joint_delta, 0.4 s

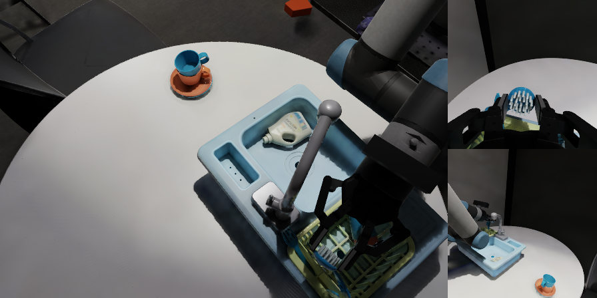R joints -178 -52 110 -212 -83 -4, 727 185 195, 89 14 -44, 16 -99 1, 36. Camera 925 178 753, -30 -34 -89, -75 67 0

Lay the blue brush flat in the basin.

R502490507510490518464
